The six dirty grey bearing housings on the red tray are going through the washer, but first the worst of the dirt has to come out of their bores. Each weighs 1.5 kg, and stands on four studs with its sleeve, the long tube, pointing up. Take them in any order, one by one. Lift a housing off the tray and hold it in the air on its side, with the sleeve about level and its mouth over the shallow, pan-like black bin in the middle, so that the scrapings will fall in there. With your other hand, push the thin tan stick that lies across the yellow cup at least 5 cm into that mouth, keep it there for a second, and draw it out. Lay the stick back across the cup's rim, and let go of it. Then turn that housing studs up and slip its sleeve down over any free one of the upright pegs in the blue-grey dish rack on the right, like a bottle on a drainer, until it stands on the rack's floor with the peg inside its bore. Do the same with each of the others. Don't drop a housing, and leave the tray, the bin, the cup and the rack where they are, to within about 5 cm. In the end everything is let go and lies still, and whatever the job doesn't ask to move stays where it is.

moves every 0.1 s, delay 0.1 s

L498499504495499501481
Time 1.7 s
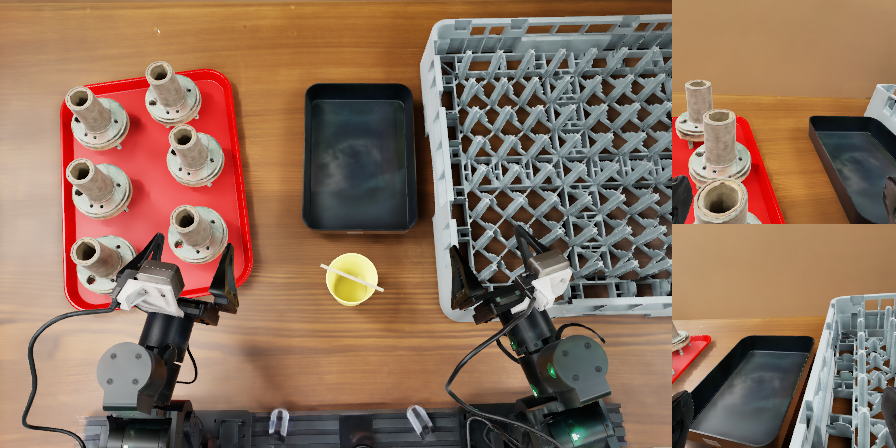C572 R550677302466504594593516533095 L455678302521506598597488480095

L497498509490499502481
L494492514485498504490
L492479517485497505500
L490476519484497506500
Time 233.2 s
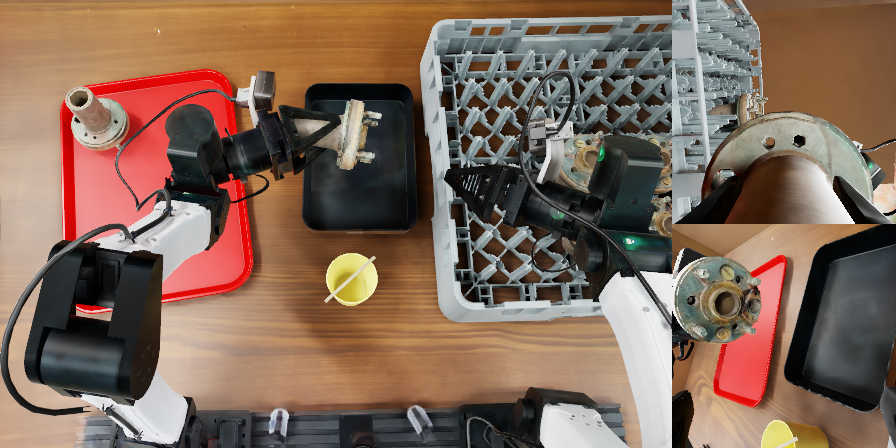C572 R541671321424540551558576528095 L502672339595502531503400496046

R471507497481494526500 L500508492493501498490
R471508497479493525500 L498506495497499499490
R471509497478492525500 L498506495
R472509496477492523500 L498507495
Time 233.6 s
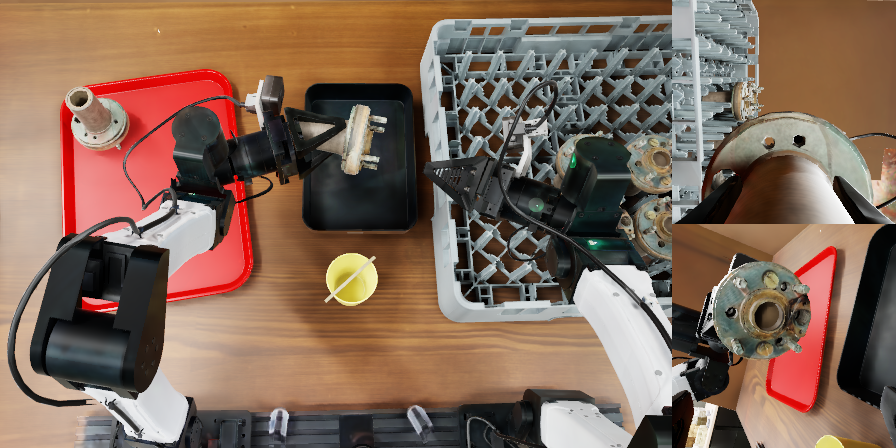C572 R532670323413522543535590526095 L504673338596501528501400502046

R481511495478494517500 L498506496
R484511496479494513500 L498504498
R485509499483495511500
R485509500485495510500
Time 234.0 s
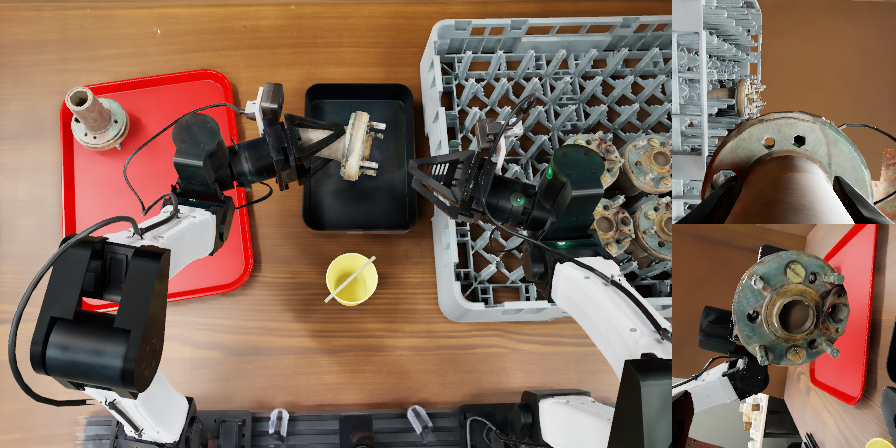C572 R525671322407510534517597516095 L503675337596502529501400504046

R487511500485496509500
R491510501487497506500
R492509501488498505500
R492507501491498505500
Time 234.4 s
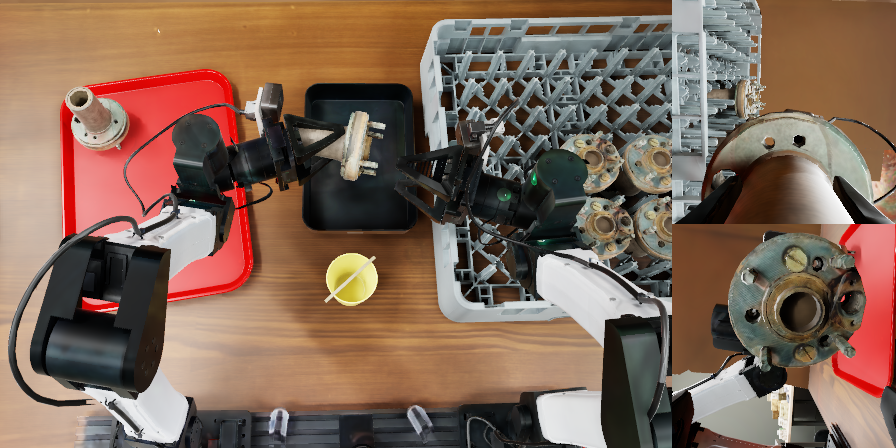C572 R521672322404505529507599508095 L503675337596502529501400504046

R492507502492498505500
R492510502490497504500
R494510502491498503500
R497507502494499502500
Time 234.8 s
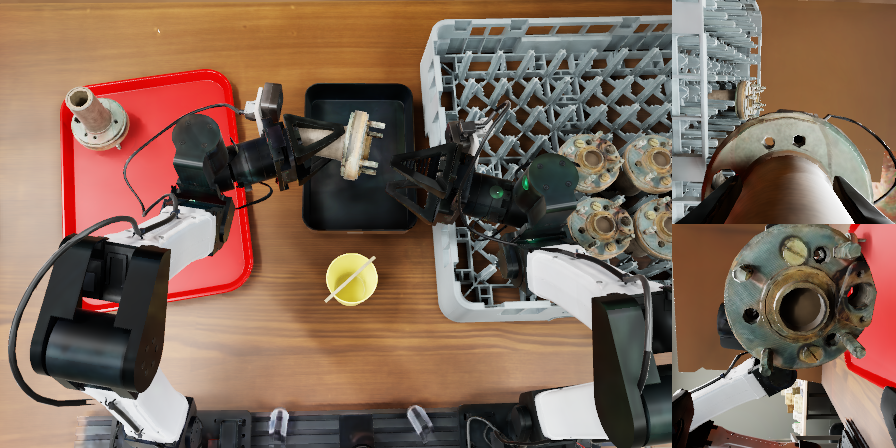C572 R518672322403501526502600502095 L503675337596502529501400504046

R499505502497500501500
R499505503
R499506503
R499506503
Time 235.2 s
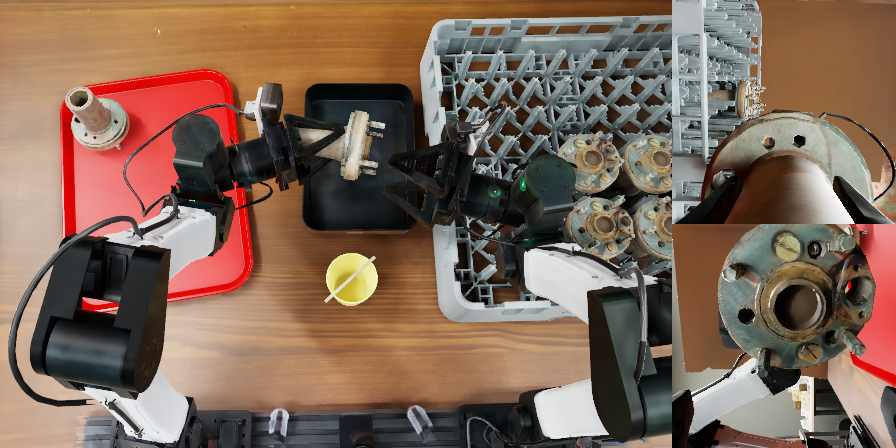C572 R518673322403501525500600499095 L503675337596502529501400504046

R500504502
R500501502
hold
hold
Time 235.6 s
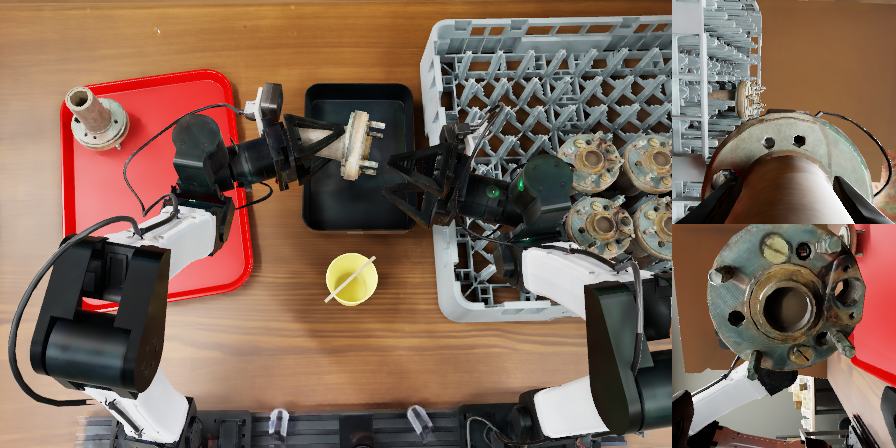C572 R517674322403501525501600498095 L503675337596502529501400504046

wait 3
R497500500 L505499497500502500490
R494500500 L510499494500503500490
R491500500 L514499492500504500490
R491500500 L518499490500505500490
R492499502 L519499488500505500490
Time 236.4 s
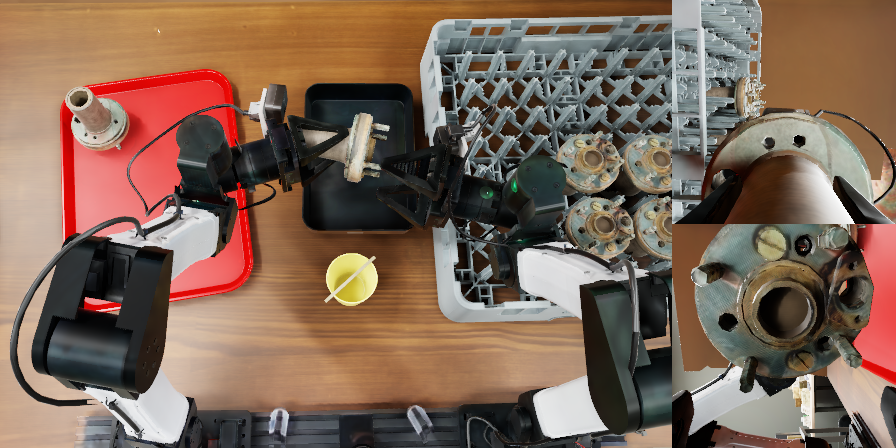C572 R515674321403501524501600498095 L505675336596502527501400504046

R494499503500503500500 L518499489500505499490
R498499505500504500500 L515499490500504499490
R502499507500504500500 L514500491499504500490
R507499508500505500500 L512502492498504500490
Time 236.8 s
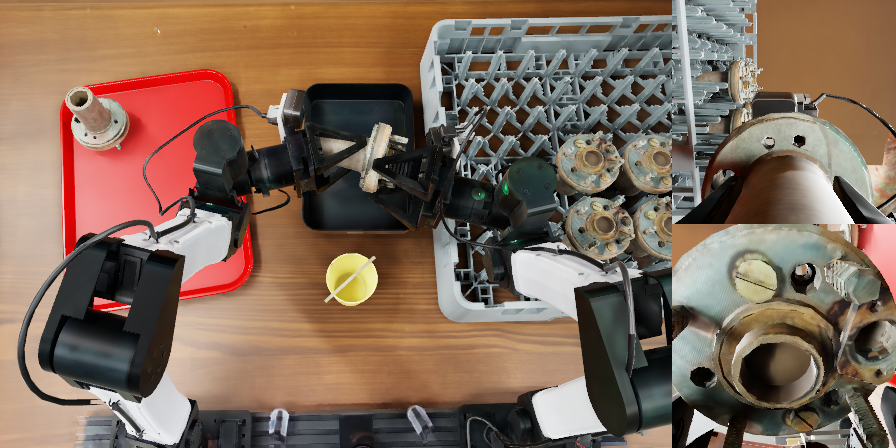C572 R513674322403501525501600498095 L511674332598501522500400502046

R510499508500505500500 L511502492498504500490
R508499507500504500500 L508502494498503500490
R510499507500504500500 L509502493498503500490
R512500508500505500500 L510502492498504500490
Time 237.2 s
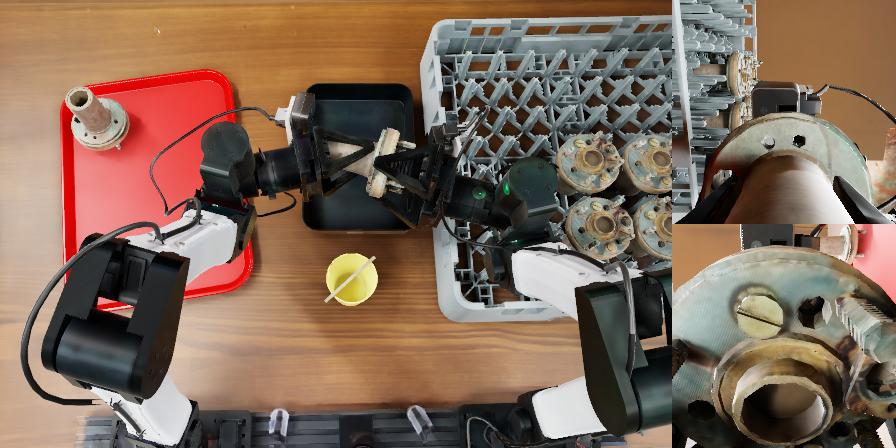C572 R513674322403501526501600499095 L513674330598501520500400502046

R512500509500505500500 L510502491498504500490
R513500509499505500500 L511502490498505500490
R514500510499506500500 L512501488499506500490
R512500509499505500500 L510501489499506500490
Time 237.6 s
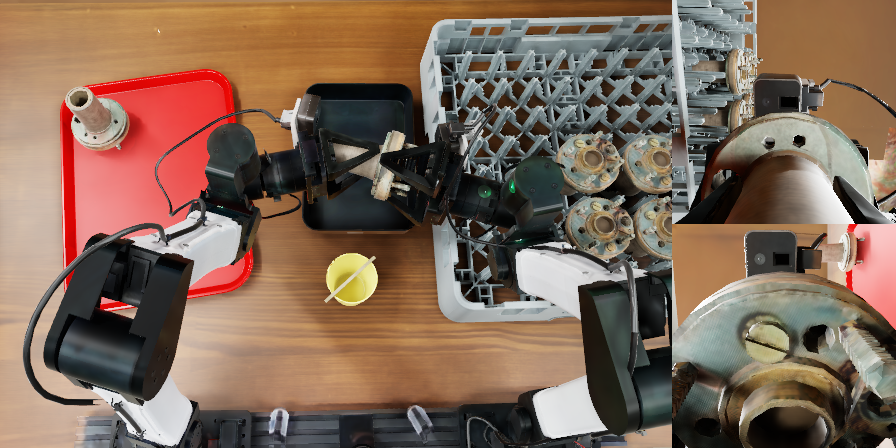C572 R516674324404501528501600499095 L515674329598501519500400503046

R508500506499503500500 L506501492499504500490
R506500504 L503501496499503500490
R505500504 L502501498
R505500504 L502501498
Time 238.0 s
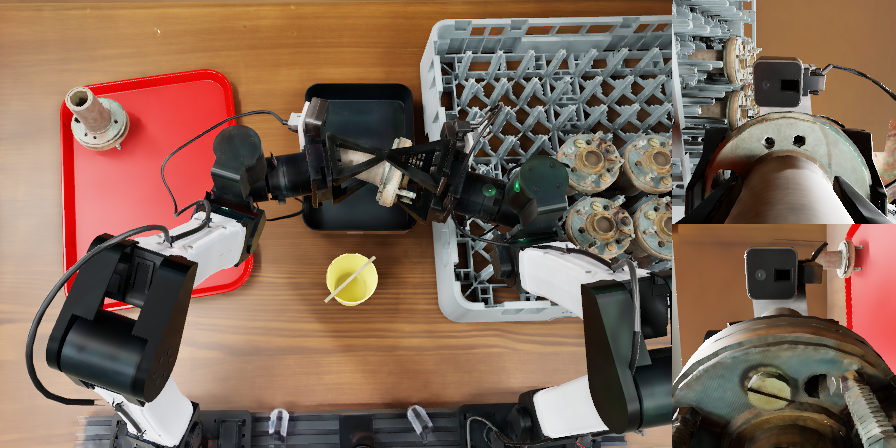C572 R517674325405501530501600499095 L517674327599501516500400503046

R505500504 L502501498
R504500503 L502501498
R502500502 L502501498
R502500502 L502501499
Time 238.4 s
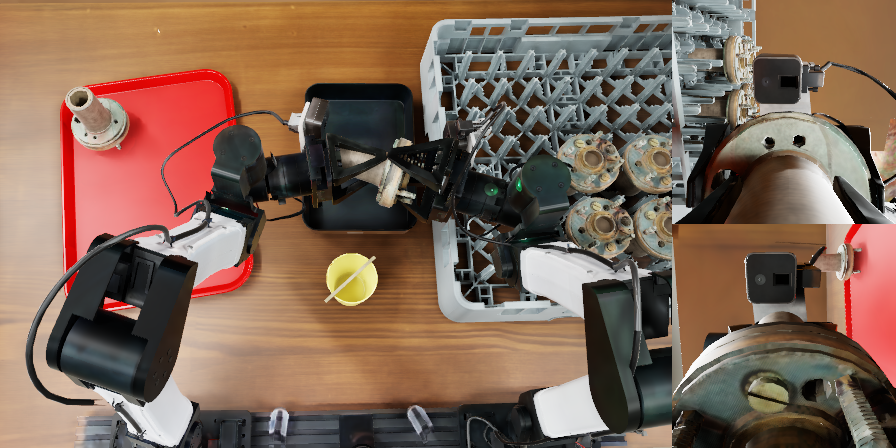C572 R518674325405501531501600499095 L517674327599501515500400503046

R502499502 L501501499
R502500502
R501499501
hold
hold
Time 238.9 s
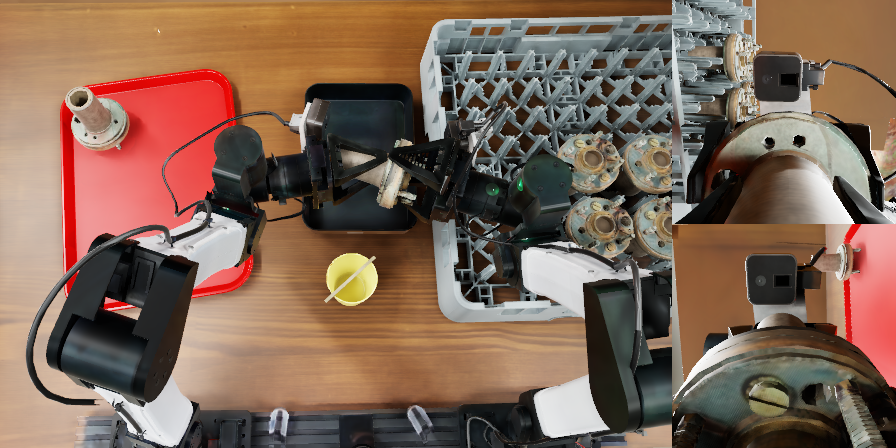C572 R518674325405501531501600498095 L517674327599501515500400503046

hold
hold
hold
hold
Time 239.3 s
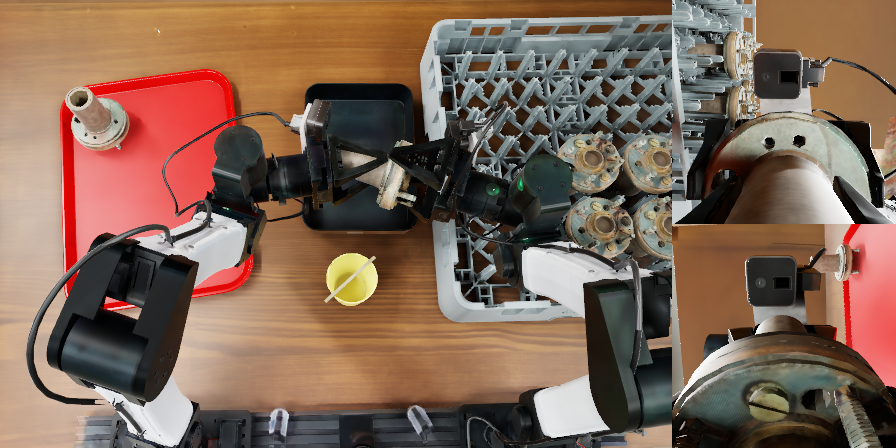C572 R518674325405501531501600498095 L517674327599501514500400504046

hold
R500498500501500500460
R499498500501500500460
R499499500501500500460
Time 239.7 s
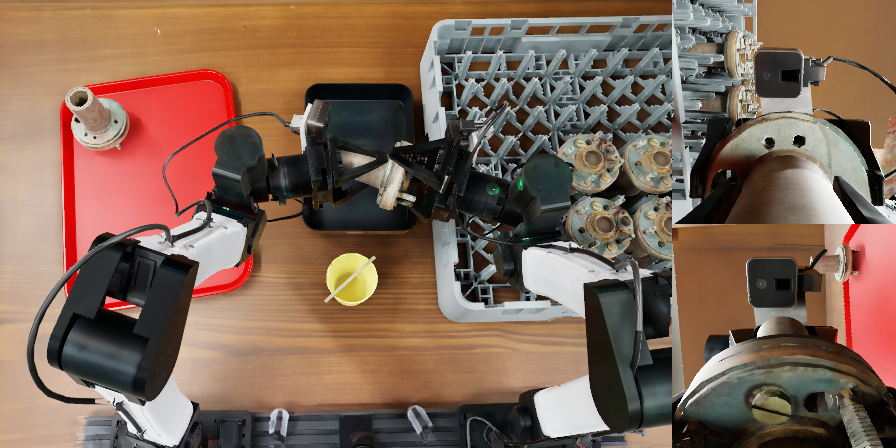C572 R518674325405501531501600498093 L517675326599501514500400504046

R500499500501500500460
R500499500501500500460
R499496500 L500502501500499500523
R500494500 L500505501500500500523
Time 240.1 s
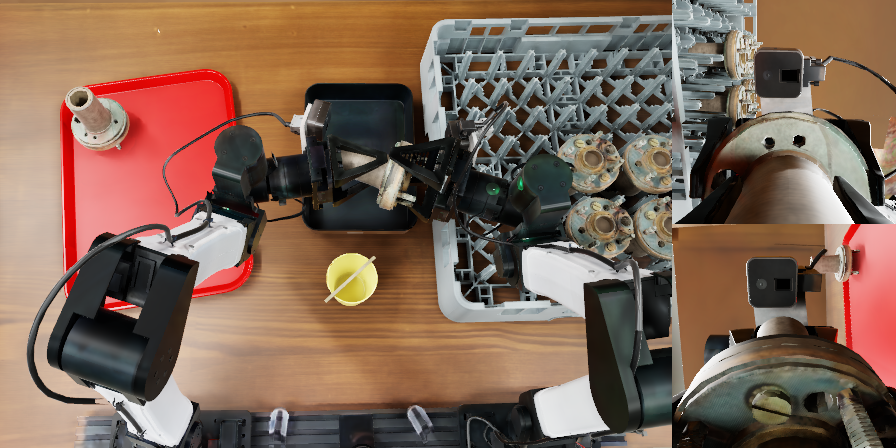C572 R518674325405501531501600497093 L517675326599501514500400504047

R500494500 L500506501500499500520
R499490499504500500490 L500509501
R499490499504499500490 L500510501
R499490499504499500490 L500509501
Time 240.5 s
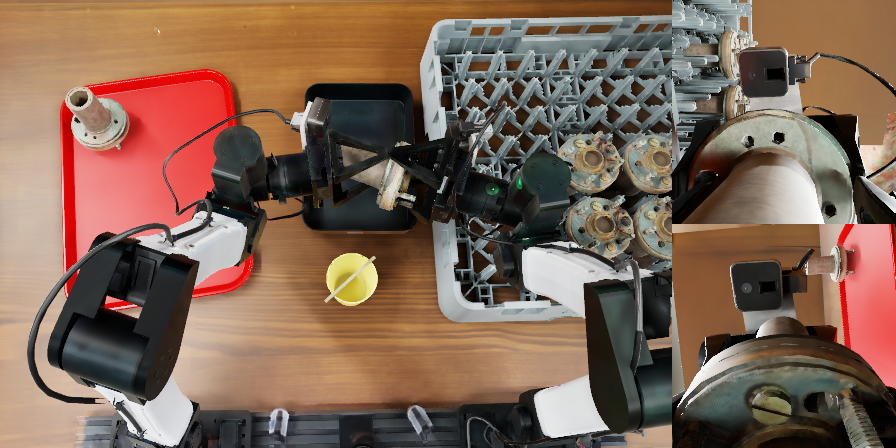C572 R519676326405503532501600494093 L517673326599500513499400502066

R499489499505499500490 L500509501
R499489499505499500490 L500509501
R499489499505499500490 L500509501
R499490499504499501490 L500509501
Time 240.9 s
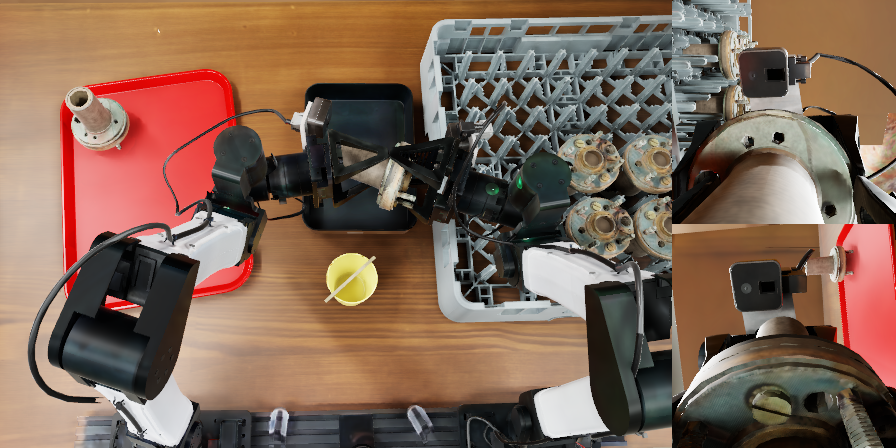C572 R519675326405503532501600494093 L517673326599499513499400501066

R499491499504499501490 L500509501498499502500
R499491499504499501490 L500509501497499502500
R499492500503499501490 L500509500
R499492500503500501490 L500508500
R499492500503500501490 L500508500
R500493500503500501490 L500508500
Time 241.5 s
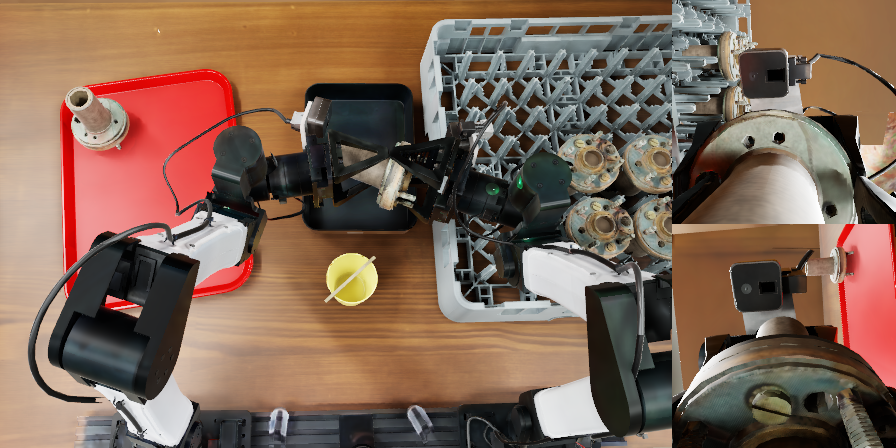C572 R519675326406503533501600495093 L517673327599499513499400500067

R500493500 L499508499
R499495499 L499508499
R499496499 L499507499
R500496499 L499506499
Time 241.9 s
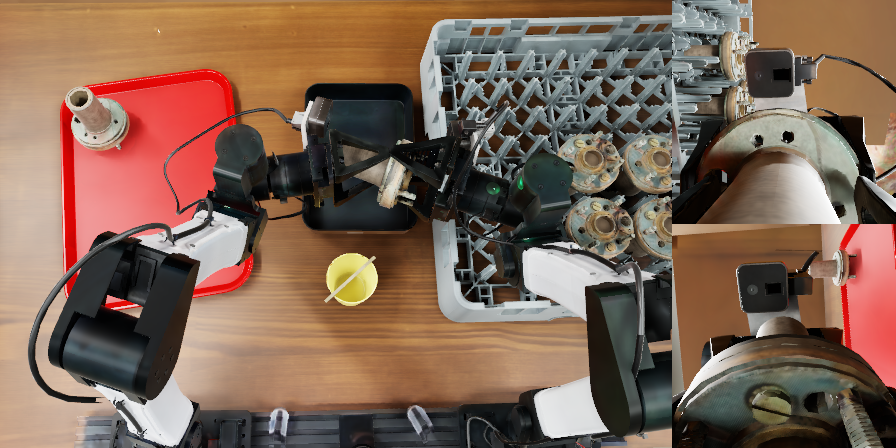C572 R519674326406502533501600496093 L518674327599500513500400501067

R500497499 L499505499
R500497499 L499505499
R500497499 L499505499
R500498499 L499504499
R499498499 L499504499
R499498499 L499504499
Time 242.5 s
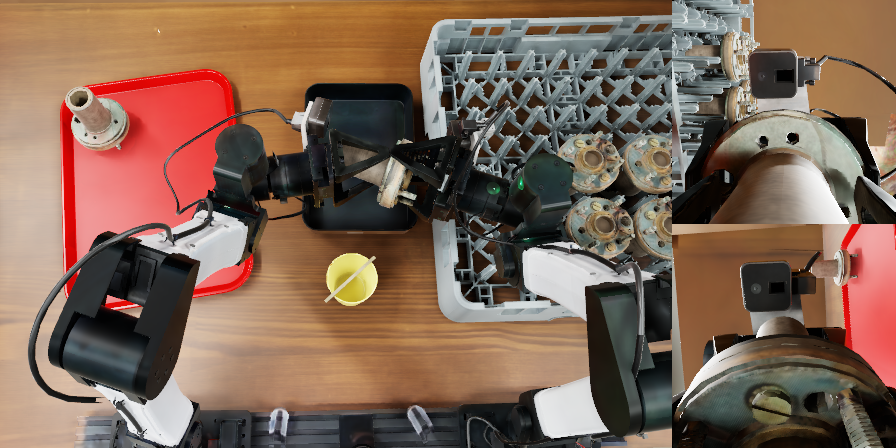C572 R519674326406502533501600496093 L518674327599500513500400501067

L499504499
L499503499
L499502500
hold
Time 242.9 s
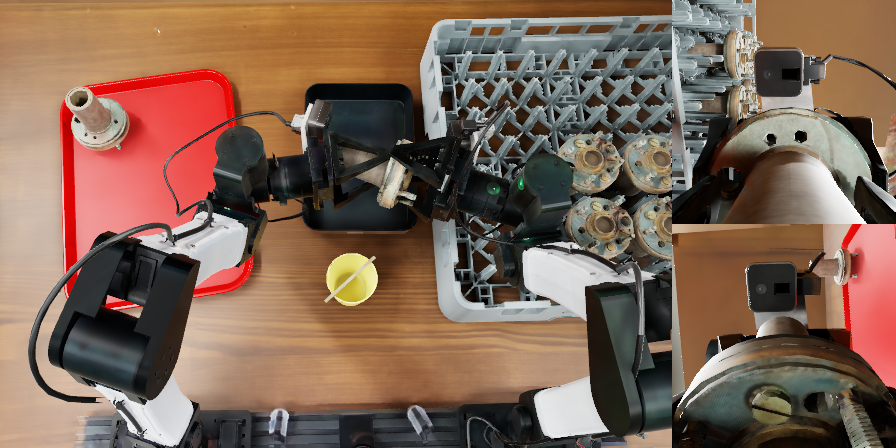C572 R519674326406502533501600496093 L517675326599501513500400502067

hold
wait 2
L493500501500500500525
L485500502500500500525
L478500499500500500512
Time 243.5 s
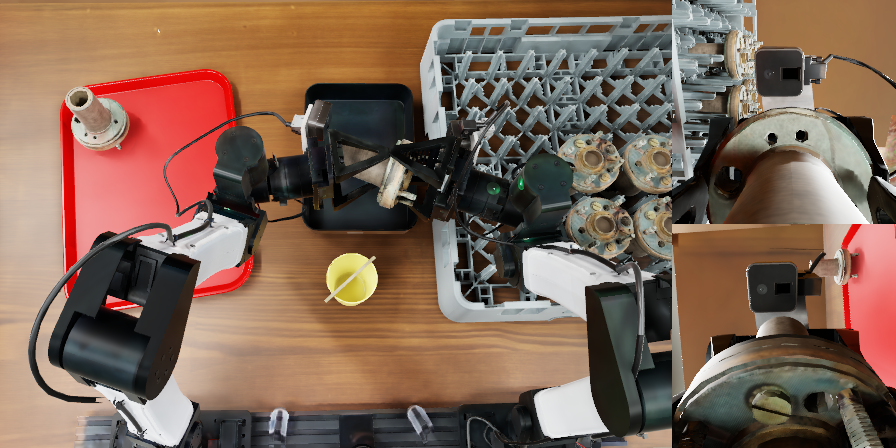C572 R519674326406502533501600496093 L517675326599501514501400503086

L472499498
L470496489502498499500
L468491481503496499500
L470489476506495501500
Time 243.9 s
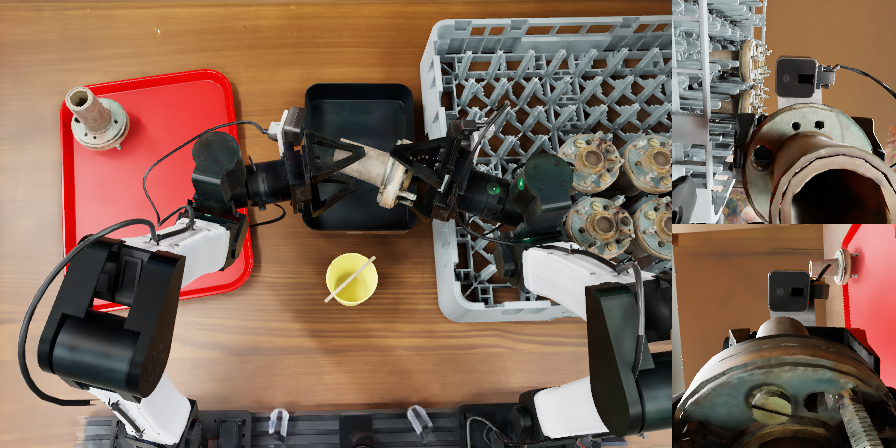C572 R519674326406502533501600496093 L508678326598502518501400507091

L473489476507495503500
L479494475512496509500
L484498474516498515500
L488497475523499518500
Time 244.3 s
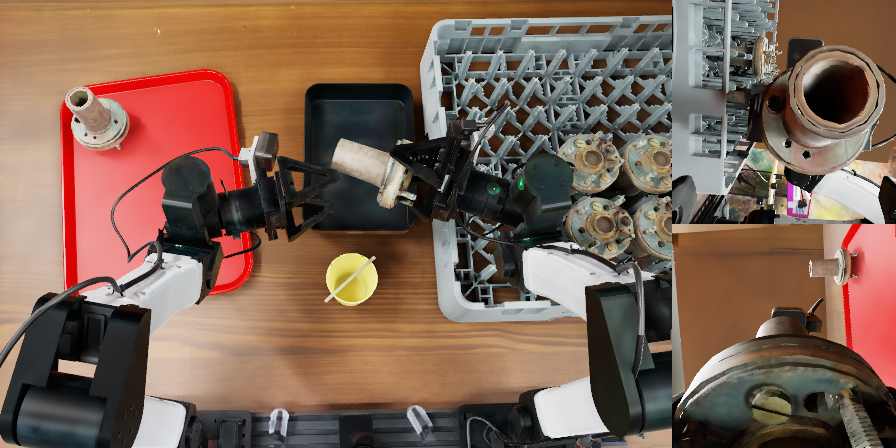C572 R519674326406502533501600497093 L500679317597509523507401510091

L489496478530500520500
L490500481531499521500
L491504481530499522500
L494506483527501523500
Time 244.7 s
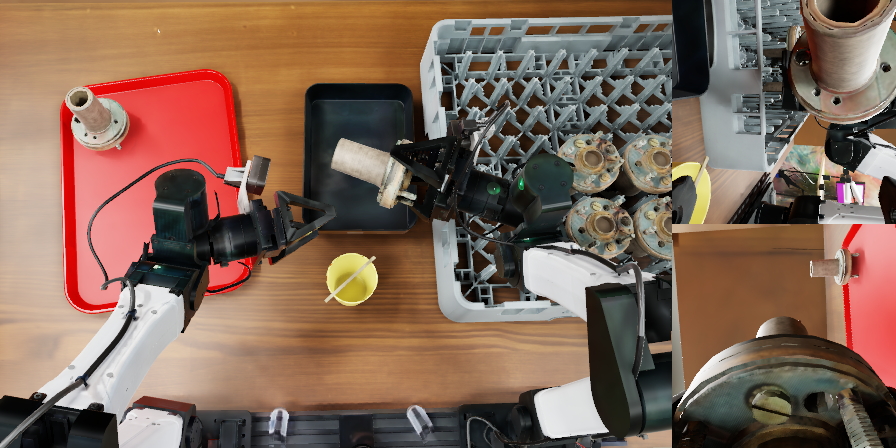C572 R519674326406502533501600497093 L497681308593525526527404495091

L497507484525503523500
L499506489524506523500
L500504492523509522500
L500501495522510522500
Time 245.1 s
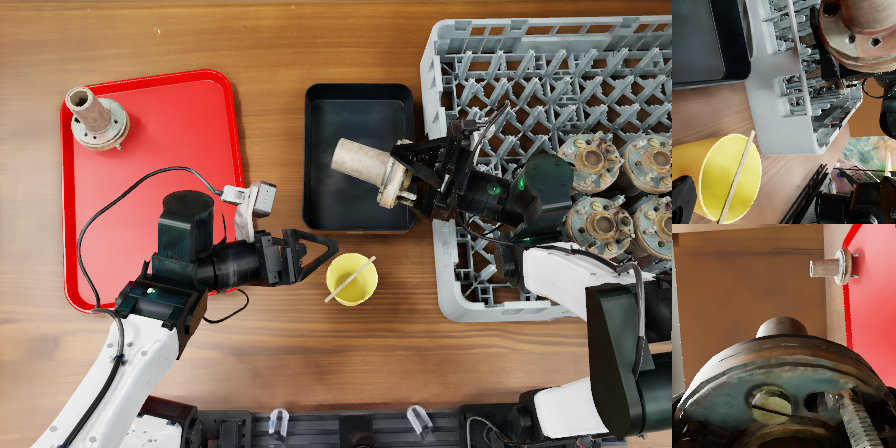C572 R519674326406502533501600497093 L495686300586543527549415480091

L502493499524511521500
L503490501524511520460
L503492501523511520460
L503495500522511521460
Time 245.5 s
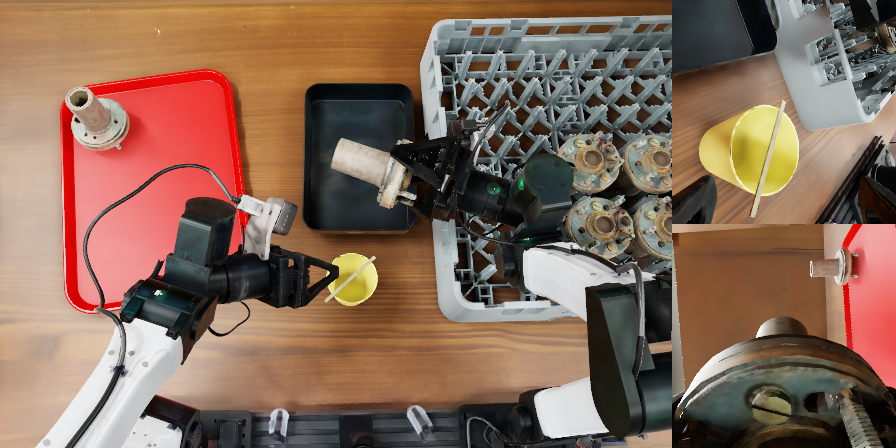C572 R519674326406502533501600497093 L496690295577559523563432463062

L503495499521511521474
L503495500521510521485
L503495501520509520500
L502495501520509520500
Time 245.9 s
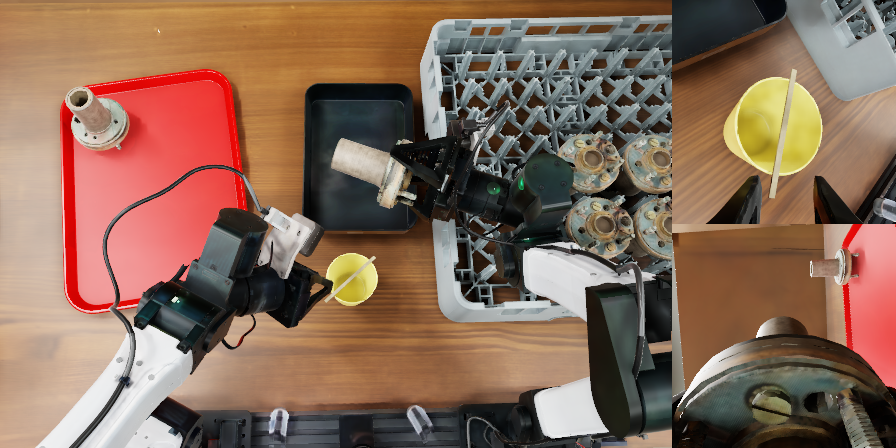C572 R519674326406502533501600497093 L497694290565572522570454445028

L502494502518508519500
L501491506516505513500
L502489508514504511500
L502490506513503510500
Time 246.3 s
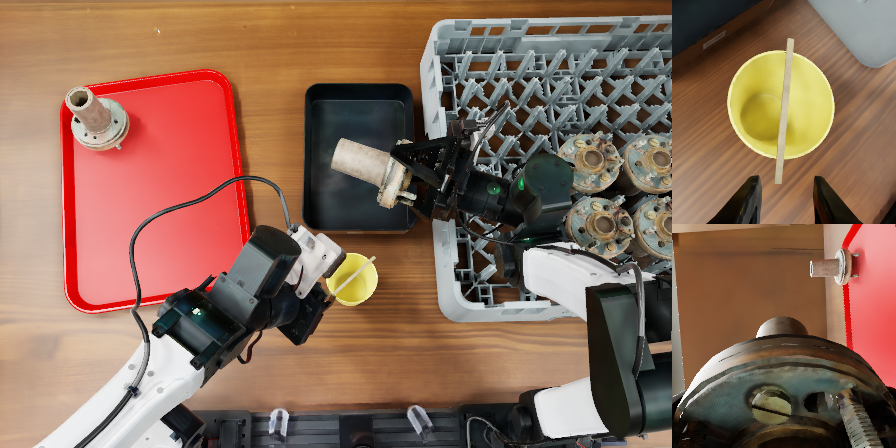C572 R519674326406502533501600497093 L497697287553581525570475433027

L504490504512504510500
L504490505510503508500
L504490505510503508500
L505492504510504509500
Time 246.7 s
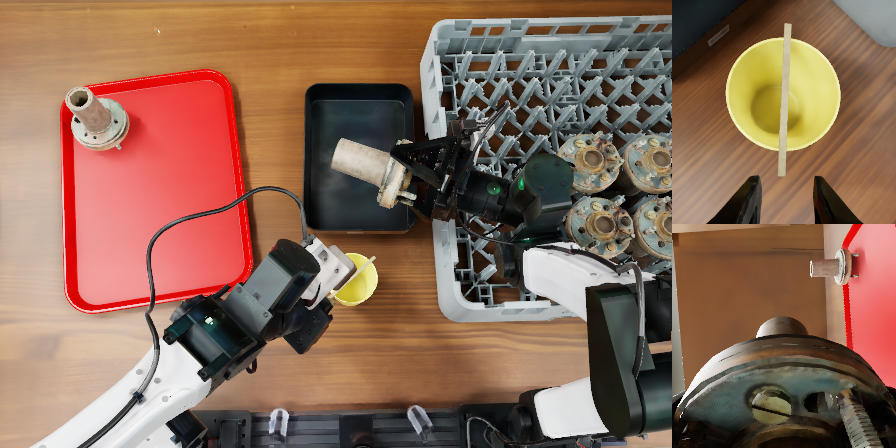C572 R519674326406502533501600497093 L497698286545585529569488428027

L505492504508503507500
L504490507506501503500
L504488508505499500500
L505488507504500499500
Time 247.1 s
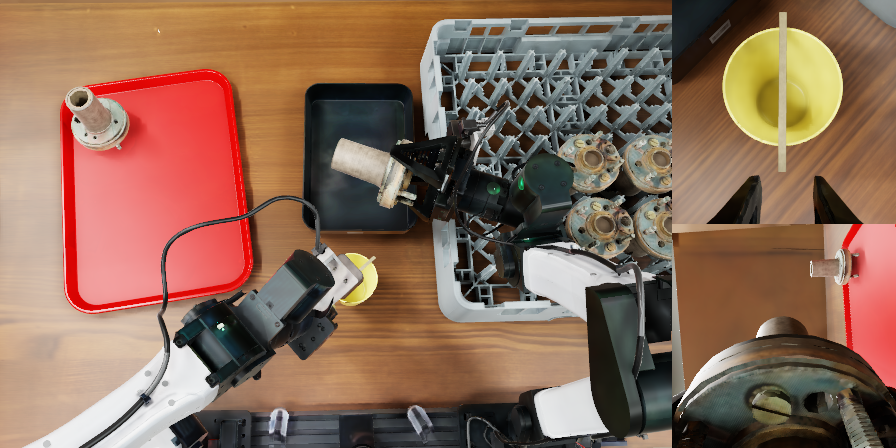C572 R519674326406502533501600497093 L497699285539587532567497426027

L506488506503500499500
L506488506503500498500
L505490505
L503495502
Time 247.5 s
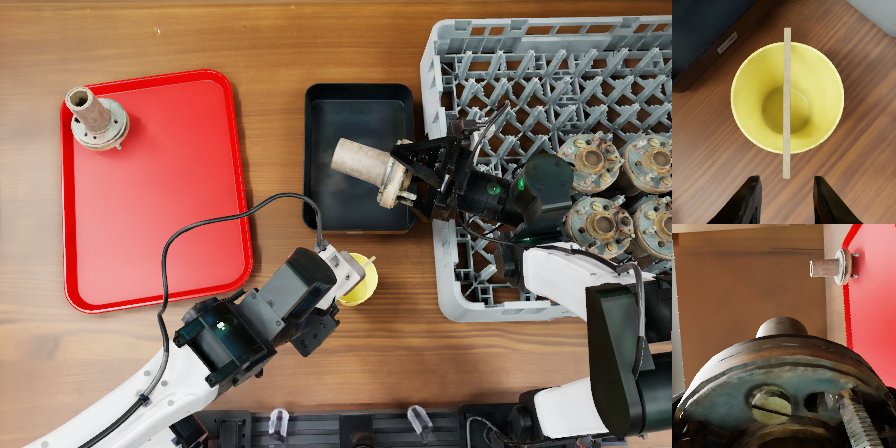C572 R519674326406502533501600497093 L497697286539586534567499426027

L502497501
hold
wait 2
L498508499498500502500
L497516499496500504500
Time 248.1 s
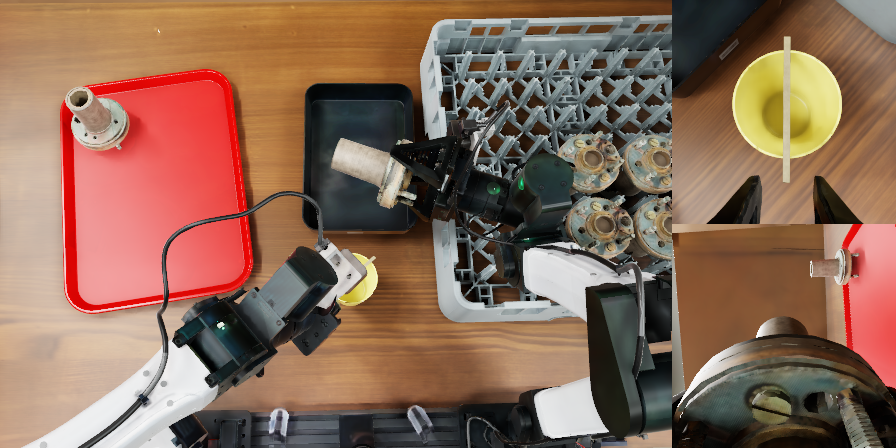C572 R519674326406502533501600497093 L498696287539585534567499426027

L496516498496500504500
L496517499496500504500
L497516499497500504500
L497518499496500504500
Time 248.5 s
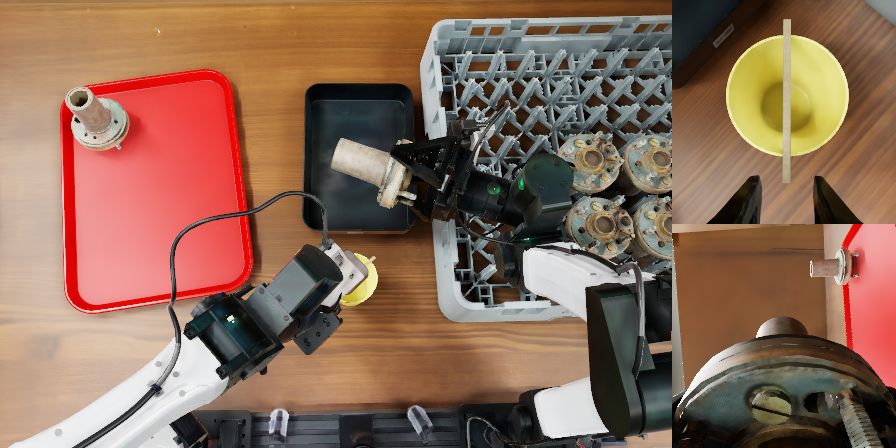C572 R519674326406502533501600497093 L498700286536588531567499425027

L497514499497500503500
L497513500497500503500
L498513500497500503500
L499513500497500502500
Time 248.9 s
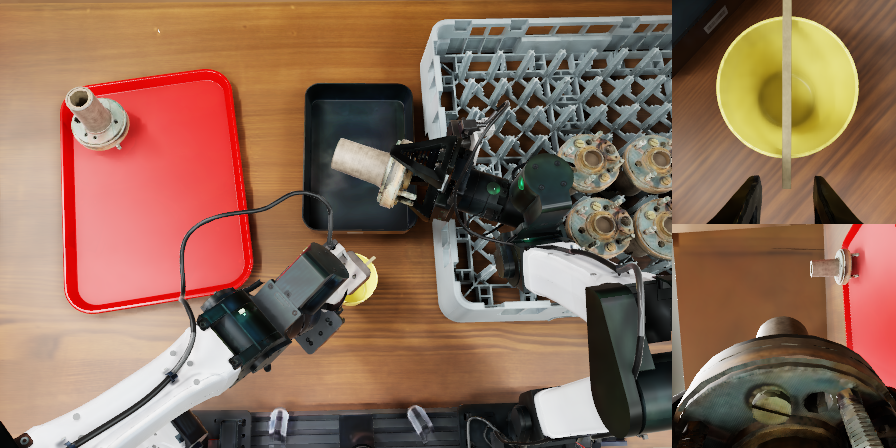C572 R519674326406502533501600497093 L497704286533590528566499425027

L500512501498500502500
L499508500
L498506500
L498504500
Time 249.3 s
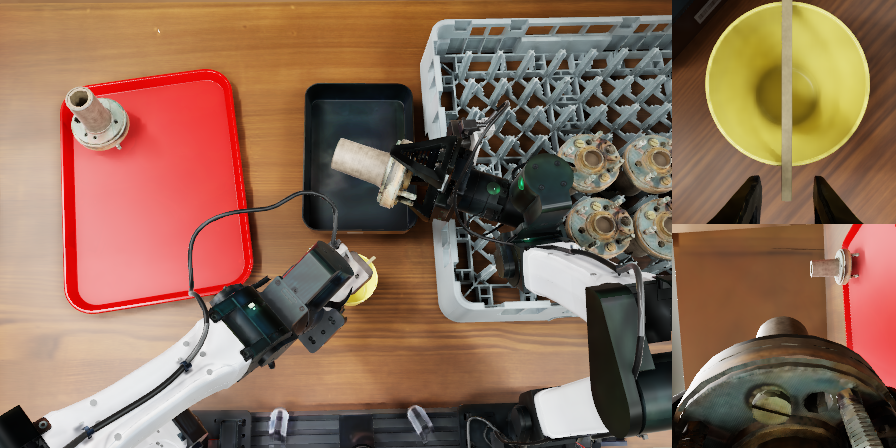C572 R519674326406502533501600497093 L498706286531592526566499425027

L498504500
L498504500
L498504500
L498504499
L498504498
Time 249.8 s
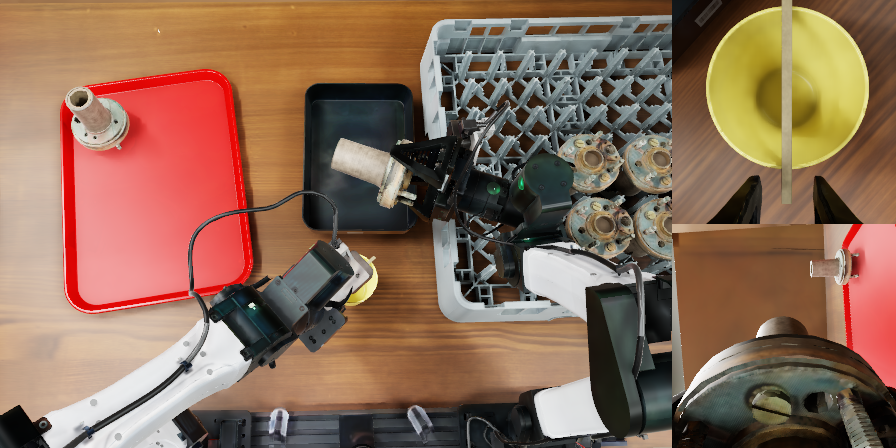C572 R519674326406502533501600497093 L498706287531591527566499425027

L498504498
L498504498
L497504498
L497504498
L498502499
hold
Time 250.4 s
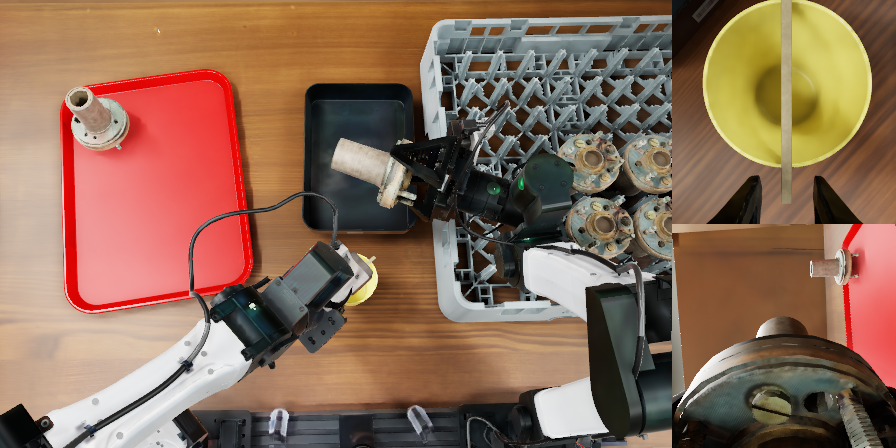C572 R519674326406502533501600497093 L498707286531592526566499425027

hold
hold
L499500500500500500473
L499500500500500500473
L499500500500500500493
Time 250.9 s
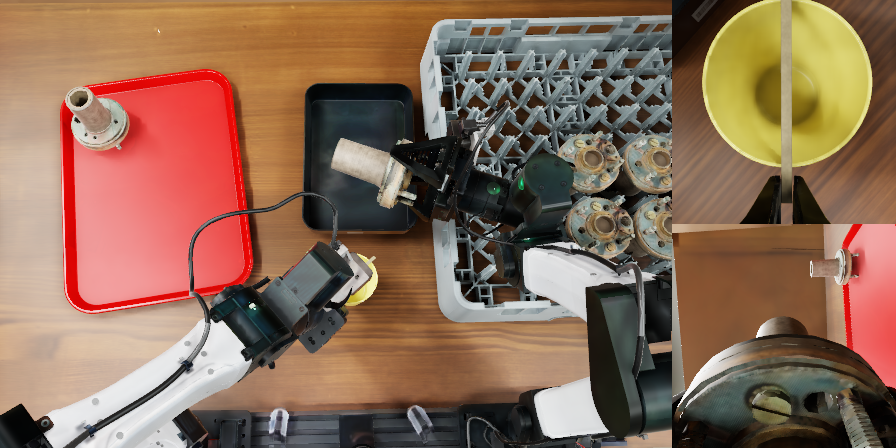C572 R519674326406502533501600497093 L498707286531592526566499425006

L500500500
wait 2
L500492499502499497498
L500484499504499495498
L498473502506501493498
L497465504508501491498
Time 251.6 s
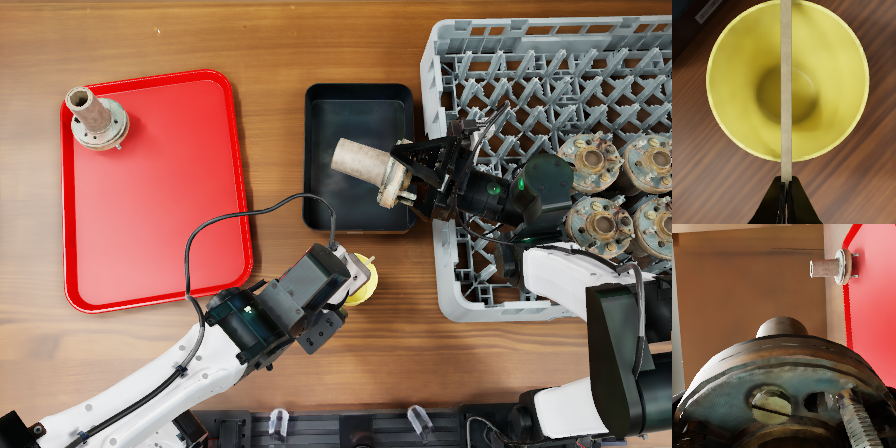C572 R519674326406502533501600497093 L497705286532590528566500425004

L488468514507507495498
L483471523507513498498
L486476523506516500498
L491473525507520499498
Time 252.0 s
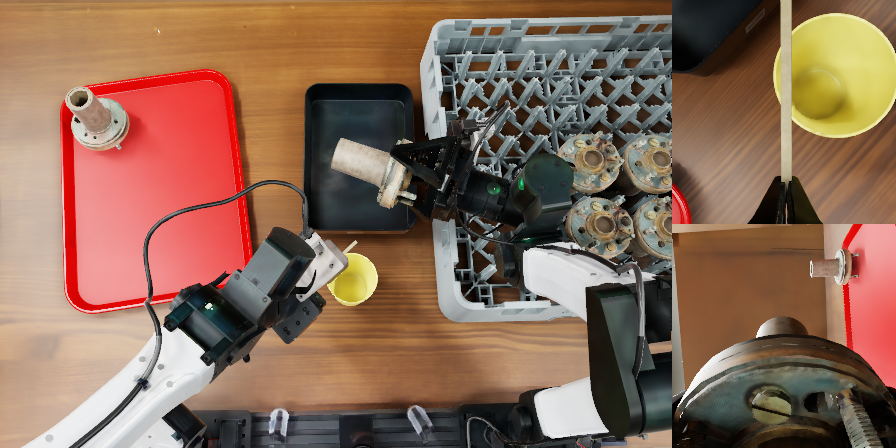C572 R519674326406502533501600497093 L490699291535588532565502424004

L489474527507523500498
L488475528507522501498
L488474529508524501498
L487473530508525501498
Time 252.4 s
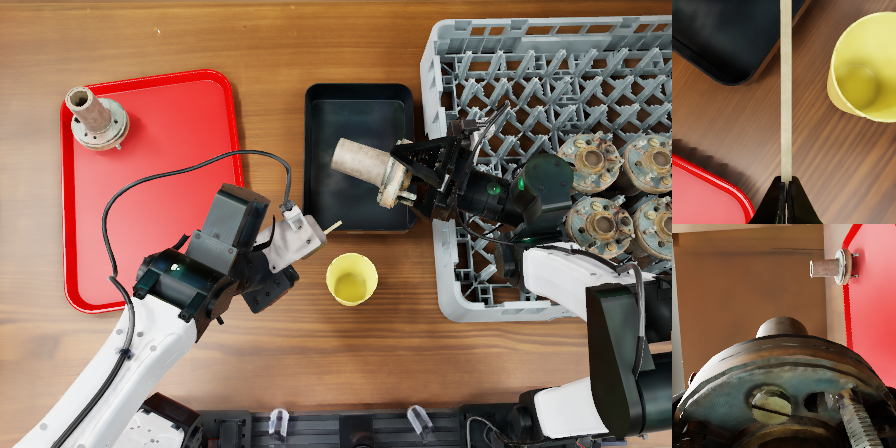C572 R519674326406502533501600497093 L482695300536589529554505416004

L489475529508523500498
L490474531509525501498
L489474532509526501498
L493477528509522500498
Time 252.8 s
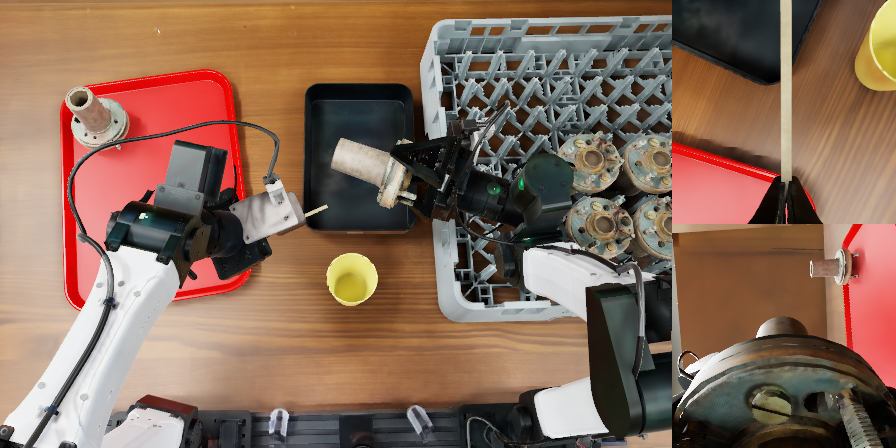C572 R519674326406502533501600497093 L475690308538589523537508408004

L495477529510523500498
L494477530509525501498
L495474540511527501498
L497474543512528500498
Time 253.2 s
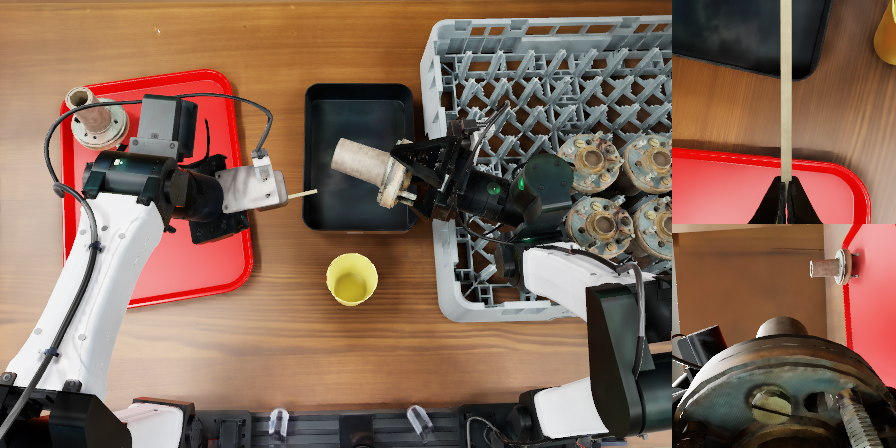C572 R519674326406502533501600497093 L470686318540590519518513402004

L506476542513528499498
L511478537513527499498
L512483525510521498498
L513484521509518498498
